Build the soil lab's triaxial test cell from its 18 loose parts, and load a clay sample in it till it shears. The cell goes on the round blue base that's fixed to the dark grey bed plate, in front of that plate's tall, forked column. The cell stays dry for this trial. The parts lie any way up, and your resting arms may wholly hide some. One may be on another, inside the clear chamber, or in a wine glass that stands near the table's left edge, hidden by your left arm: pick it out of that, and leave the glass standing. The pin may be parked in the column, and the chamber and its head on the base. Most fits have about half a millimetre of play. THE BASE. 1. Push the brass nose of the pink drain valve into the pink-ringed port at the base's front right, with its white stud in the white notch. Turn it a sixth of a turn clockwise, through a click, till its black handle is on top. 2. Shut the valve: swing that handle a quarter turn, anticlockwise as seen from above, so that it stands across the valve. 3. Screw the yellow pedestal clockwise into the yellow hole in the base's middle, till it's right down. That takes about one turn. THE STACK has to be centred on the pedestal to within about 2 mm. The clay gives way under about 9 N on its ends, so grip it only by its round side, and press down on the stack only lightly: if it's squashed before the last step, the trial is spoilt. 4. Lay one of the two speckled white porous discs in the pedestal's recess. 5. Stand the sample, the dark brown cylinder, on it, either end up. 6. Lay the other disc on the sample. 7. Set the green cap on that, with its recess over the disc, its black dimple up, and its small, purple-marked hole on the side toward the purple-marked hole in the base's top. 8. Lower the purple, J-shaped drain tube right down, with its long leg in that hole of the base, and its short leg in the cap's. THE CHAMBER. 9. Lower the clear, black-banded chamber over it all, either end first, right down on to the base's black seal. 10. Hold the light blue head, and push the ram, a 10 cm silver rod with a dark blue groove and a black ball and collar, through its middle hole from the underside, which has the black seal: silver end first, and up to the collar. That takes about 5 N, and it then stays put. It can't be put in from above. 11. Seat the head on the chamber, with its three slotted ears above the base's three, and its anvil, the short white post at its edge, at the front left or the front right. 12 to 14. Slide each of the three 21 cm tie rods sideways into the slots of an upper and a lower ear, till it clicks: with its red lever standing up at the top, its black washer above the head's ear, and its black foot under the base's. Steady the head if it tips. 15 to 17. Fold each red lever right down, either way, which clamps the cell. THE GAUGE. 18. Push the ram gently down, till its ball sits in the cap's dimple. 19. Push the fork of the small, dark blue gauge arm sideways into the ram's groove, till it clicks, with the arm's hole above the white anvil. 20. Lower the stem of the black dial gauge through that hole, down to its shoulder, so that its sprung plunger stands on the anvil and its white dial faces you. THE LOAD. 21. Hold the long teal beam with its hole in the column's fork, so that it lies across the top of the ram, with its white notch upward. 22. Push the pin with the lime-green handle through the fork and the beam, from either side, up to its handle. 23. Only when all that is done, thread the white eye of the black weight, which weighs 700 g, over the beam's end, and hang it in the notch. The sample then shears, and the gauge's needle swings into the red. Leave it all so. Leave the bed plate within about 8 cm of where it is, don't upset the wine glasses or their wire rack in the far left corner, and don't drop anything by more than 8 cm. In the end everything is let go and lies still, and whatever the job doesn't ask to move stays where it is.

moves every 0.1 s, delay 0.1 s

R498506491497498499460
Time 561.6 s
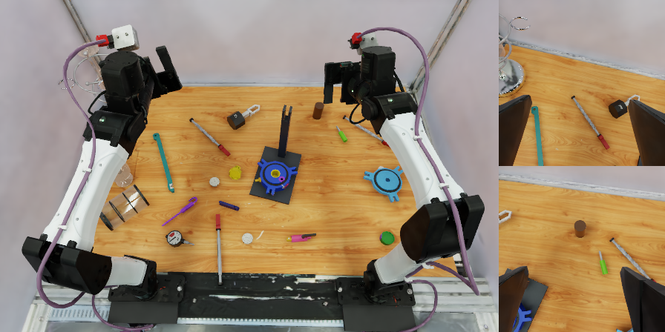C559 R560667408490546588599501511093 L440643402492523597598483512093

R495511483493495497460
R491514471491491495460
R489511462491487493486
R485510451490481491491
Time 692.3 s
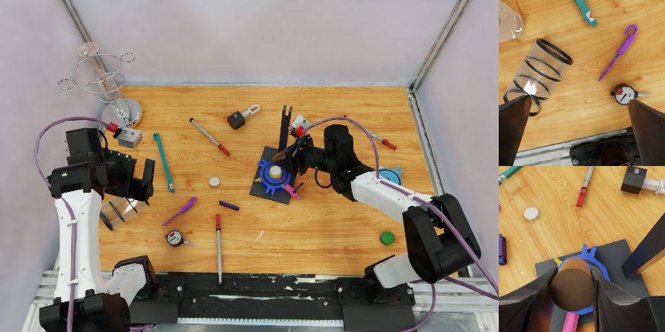C559 R518703377419531550554505584032 L424692351516583554596500472093

R499498500
hold
hold
hold
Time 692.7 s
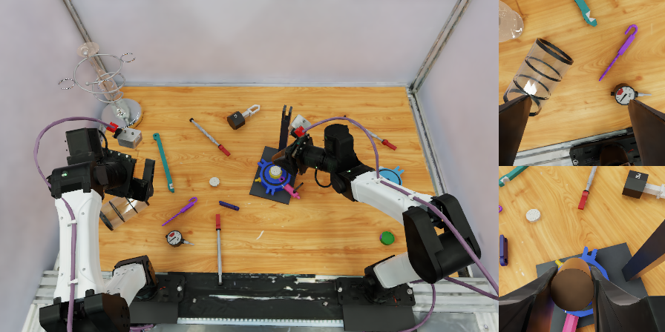C559 R518702377419530549553504585032 L424692351516583554596500472093

hold
R500504499495501500490
R500506499492502500490
R500508500489502500490
R500510499487503500490
R501512498486503500490
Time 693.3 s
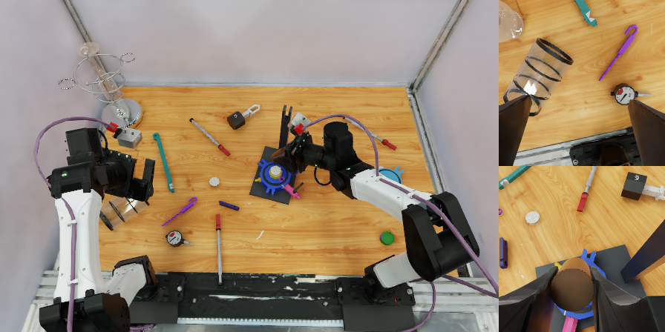C559 R517702378419531549554506584032 L424692351516583554596500472093

R501513497486503500490
R501513496486503500490
R501512497486502500490
R500510497487502500490
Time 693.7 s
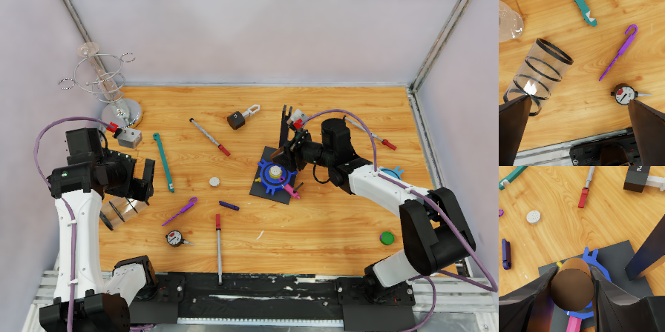C559 R517703379419534548555513582032 L424692351516583554596500472093

R500509498488502500490
R500509498490502500490
R500510499491502501490
R500514497492501500490
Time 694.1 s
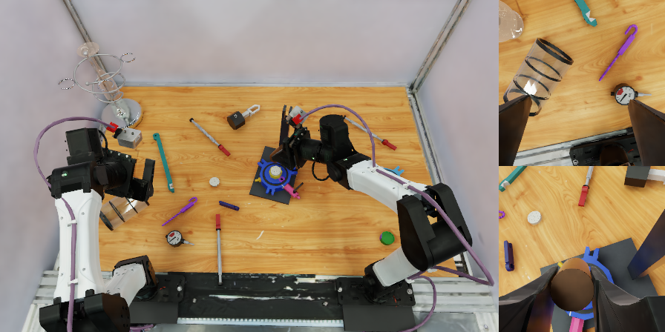C559 R516704380420536548556517581032 L424692351516583554596500472093

R501516496493501500490
R501514495494501500490
R501512495495501500490
R501510495496501500490
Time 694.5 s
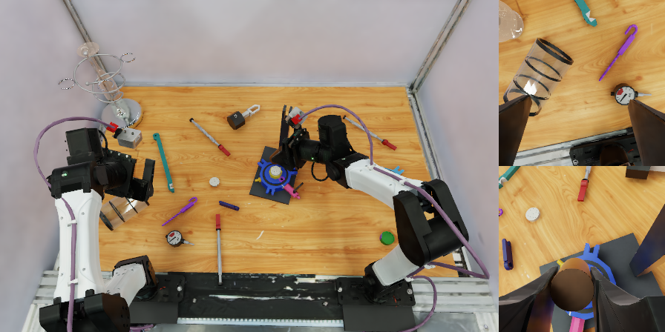C559 R516706381420538547556520580032 L424692351516583554596500472093

R501511494496501500490
R501511494496501500490
R501510494496501500490
R502511493495501500490
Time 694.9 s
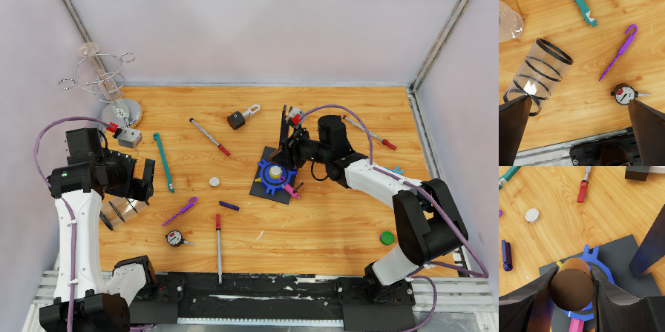C559 R516706381420537547556519580032 L424692351516583554596500472093

R502512493495501500490
R502512493495500500490
R502512493495500499490
R502510494496500499490
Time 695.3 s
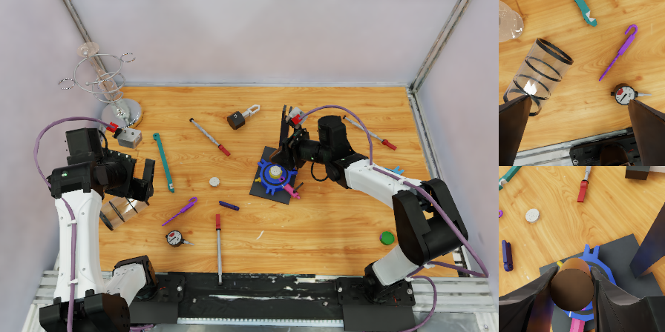C559 R516708380420538547557521580032 L424692351516583554596500472093

R501506496
R501504497
R500502498
R500501498
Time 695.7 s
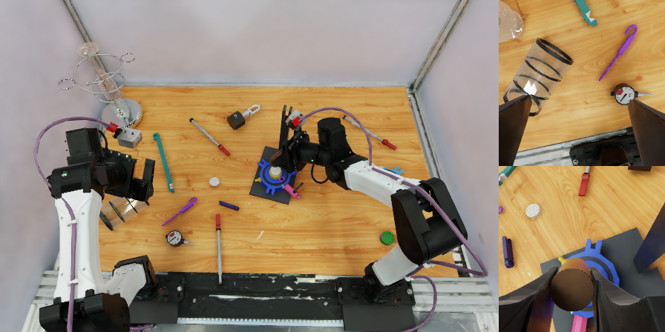C559 R517709380420539546557522579032 L424692351516583554596500472093

hold
hold
hold
hold
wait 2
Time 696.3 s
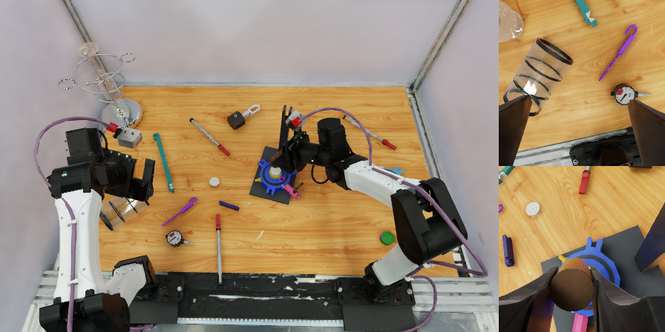C559 R517709379421540546557523579032 L424692351516583554596500472093

hold
R499497498498498503490
R498496495496496506490
R498496496495496507490
R500496498494496507490
R501498501496498505490
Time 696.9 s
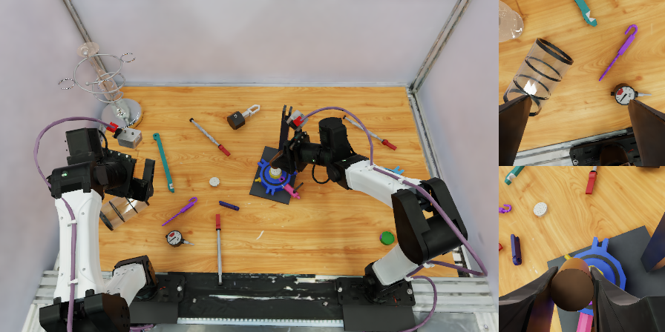C559 R517709378418538542554528580032 L424692351516583554596500472093

R502499504497499503490
R501498504
R500497504
R500497504
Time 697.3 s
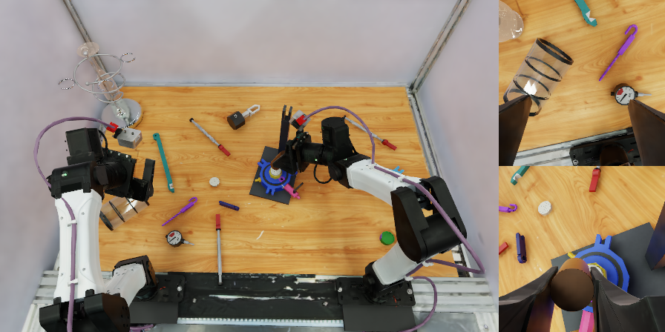C559 R517709378417538540553531579032 L424692351516583554596500472093

R500497504
R500496505
R500496505
R499496504
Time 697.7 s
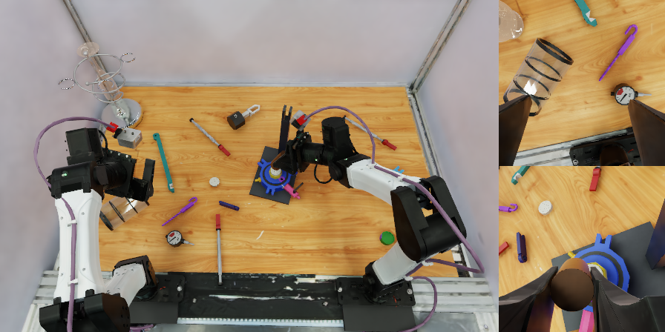C559 R518710378417538540552532579032 L424692351516583554596500472093

R499495504
R499495503
R499496502
hold
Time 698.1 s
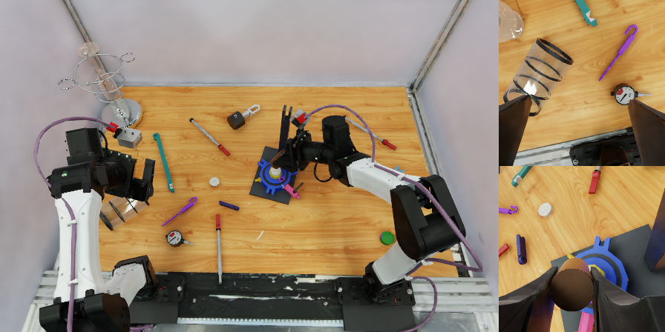C559 R517708379416537540552532579032 L424692351516583554596500472093

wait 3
R498500499
R497500499
R497500499
R497500499
R497500499
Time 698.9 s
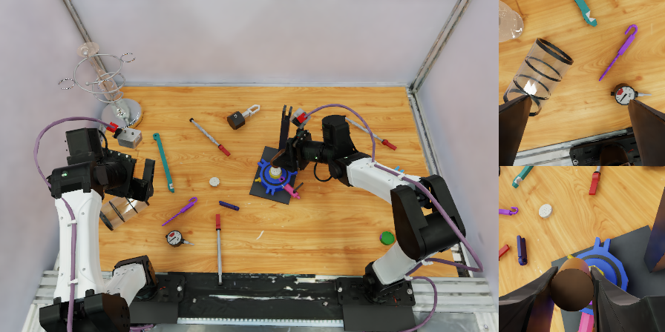C559 R517708379416537540552532579032 L424692351516583554596500472093

R498500499
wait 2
R501500501503500497490
R503499501505501495490
R502497500505501495490
R500495499505500496490
R500493499505500498490
R500491500505499499490
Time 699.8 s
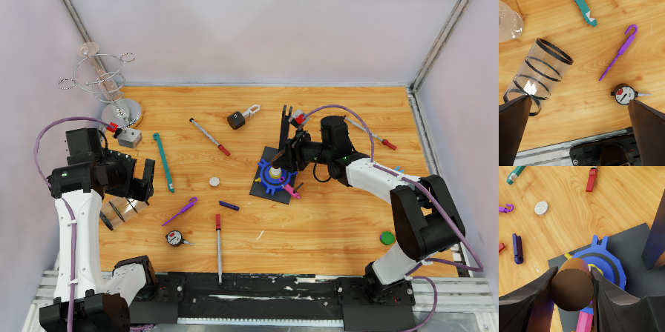C559 R517710379418539541554530579032 L424692351516583554596500472093

R501491500505500499490
R501491500505500499490
R501491500505500499490
R501491500505500499490
R500492499504499499490
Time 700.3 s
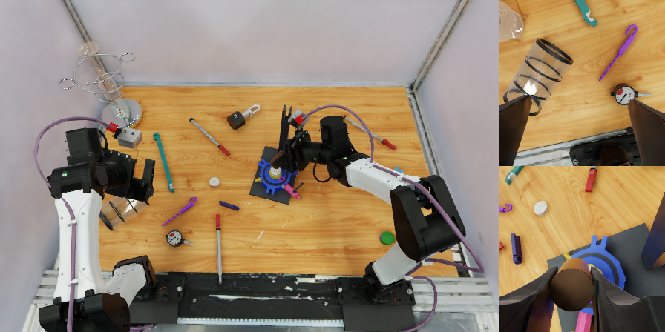C559 R517709379418539542554528579032 L424692351516583554596500472093

R500495499
hold
R501502500
hold
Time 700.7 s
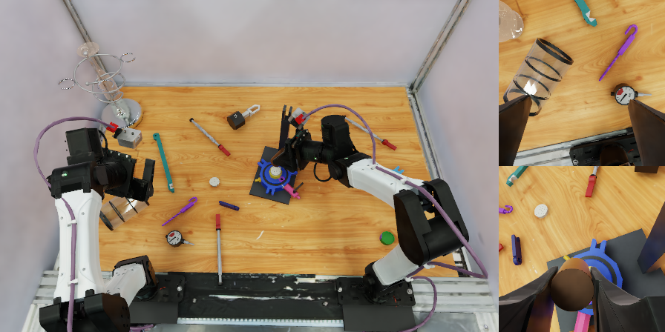C559 R517707379418538542553525581032 L424692351516583554596500472093

hold
hold
hold
hold
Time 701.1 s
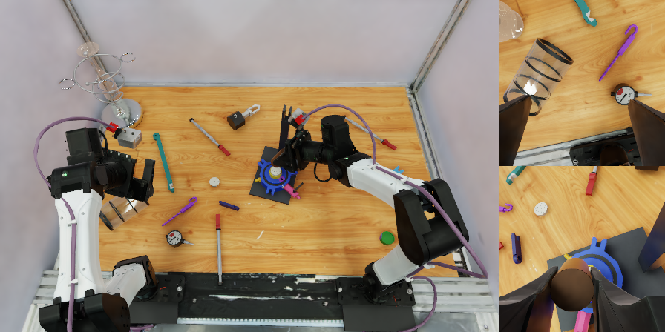C559 R517707379418538542553526581032 L424692351516583554596500472093

hold
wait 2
R499501500499500501532
R499502500499500500532
R499501500499500500530
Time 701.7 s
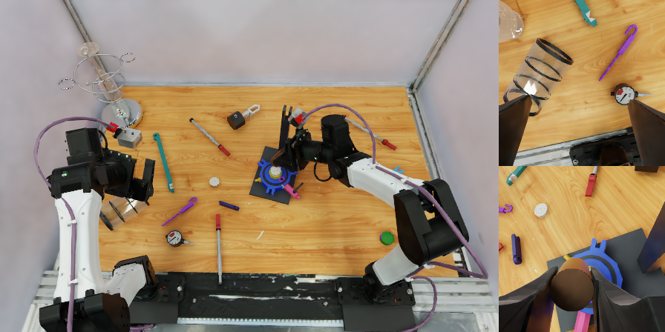C559 R517707379418538542553525581060 L424692351516583554596500472093

R500502499
R500504498
R501505498
R500504498
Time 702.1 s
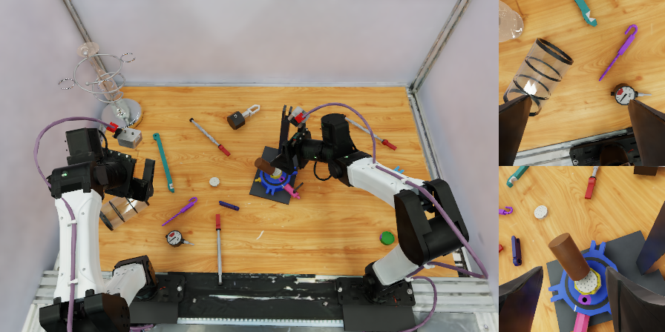C559 R517706379418538543553525581062 L424692351516583554596500472093

R501504498
R500504498
R501504498
R501504498
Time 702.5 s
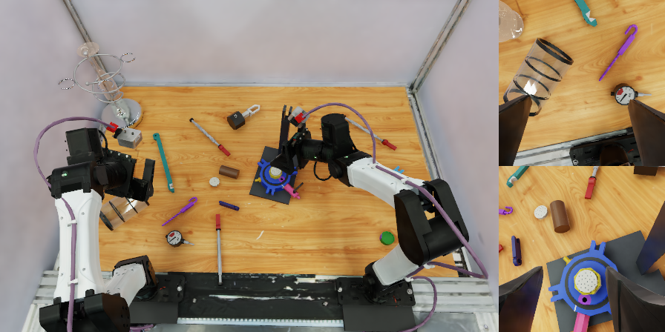C559 R517706379418538543553525581062 L424692351516583554596500472093

R501504498
R500504498
R500504498
R500504498
R501504499
R501504499
R501503499
R500502498
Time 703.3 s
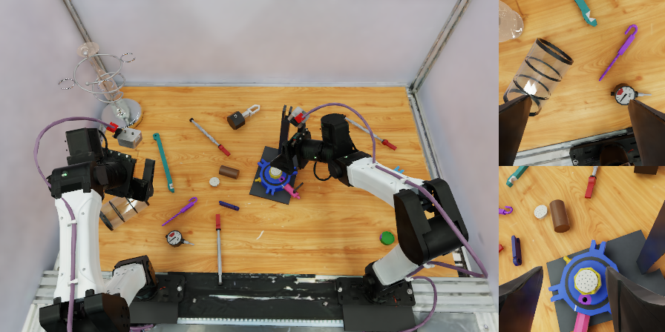C559 R517707379418538542553526581062 L424692351516583554596500472093

R500502498
R500502498
hold
hold
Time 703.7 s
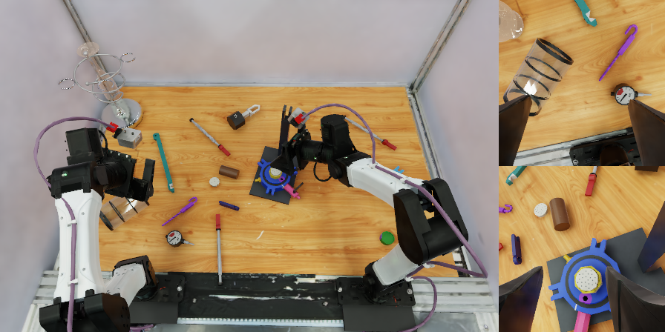C559 R517707379418538542553526580062 L424692351516583554596500472093

hold
hold
R504501493498498500500 L499499508503497501461
R509503486496496499500 L498497516505495502461
R518499480495496499500 L505500523506494502470
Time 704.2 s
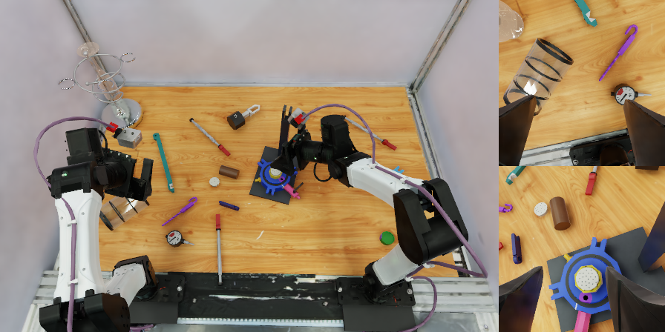C559 R517709378418540541553528580062 L423692352514582555596501473056

R526492476496497499500 L513504528505494501500
R541484479498504495500 L526512532502493497500
R550481480499510491500 L533518535500492494500
R554484476495516488500 L542521534496490486500
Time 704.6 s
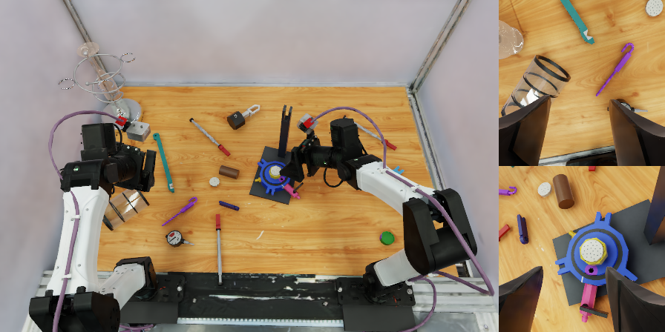C559 R527706372420544541556531577062 L431694359515581557596501474054

R556490472491521485500 L549521532492489479500
R557496468487524481500 L545523522483482476500
R558499466485526479500 L542523512476478474500
R559499466485528477500 L537517509473474475500
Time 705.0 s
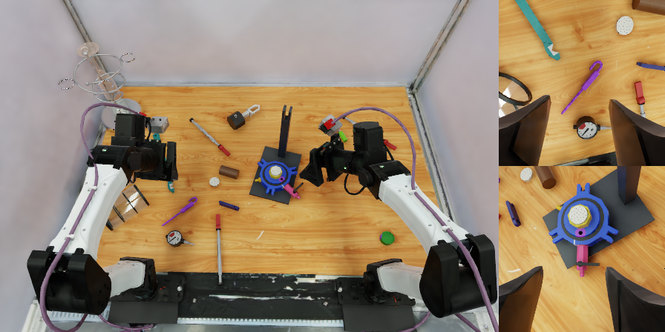C559 R541702363436557551573526563063 L443704365523587544597481487054

R560493467486529476500 L535510510472472475500
R559486469488528475500 L533507511472470477500
R558483468489527475500 L532508511470469479500
R556483469490523476500 L531508510469468481500
